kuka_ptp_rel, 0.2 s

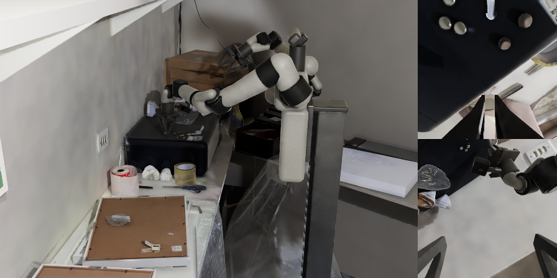R joints 47 68 126 -141 27 -41 -85, 279 -253 482, 78 4 -62, 29 86 43, 90. L joints -52 -17 -50 -58 -52 9 -88, 520 -176 206, 9 -2 -100, -71 70 -7, 10. Camera 31 1790 905, 14 -93 -34, -99 -15 0

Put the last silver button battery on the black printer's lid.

L: PTP_REL {A1 1.18, A2 -3.42, A3 1.31, A4 1.44, A5 -2.11, A6 0.45, A7 -1.17}
L: GRIP(0.0)
